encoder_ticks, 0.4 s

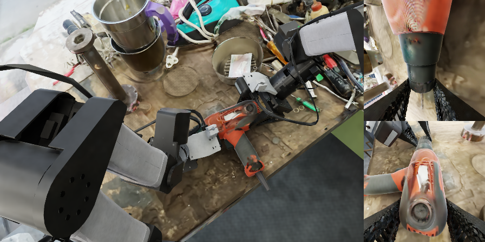R joints 22 144 94 -44 -52 -94, 347 54 40, -32 72 -62, 91 41 -1, 69. L joints -11 95 12 28 -14 63, 271 214 38, 58 12 -80, -75 -31 -59, 39. Camera -9 41 677, 46 24 -86, 10 -97 -22
2293,3681,3122,1545,1455,977,69,1921,3130,2188,2362,1892,2764,39

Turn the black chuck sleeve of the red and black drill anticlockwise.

2293,3681,3122,1545,1454,977,56,2030,3177,2445,1821,2098,2804,25
